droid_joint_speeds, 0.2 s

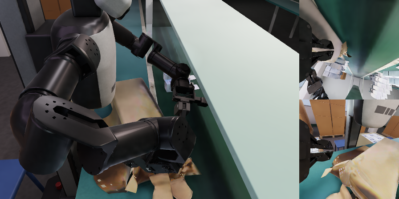R joints -36 -93 58 -130 -45 52 79, 121 -292 194, -59 50 -63, 63 -21 -75, 3. L joints -49 26 -70 -69 141 52 21, 367 -111 97, -14 -84 -52, 13 -54 83, 3. Camera 181 -809 818, 6 81 -58, 100 -7 0

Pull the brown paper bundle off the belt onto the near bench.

[0.00, 0.00, 0.00, 0.00, 0.00, 0.00, 0.00, 0.96, 0.01, -0.02, -0.02, 0.01, 0.01, 0.03, 0.01, 0.96]
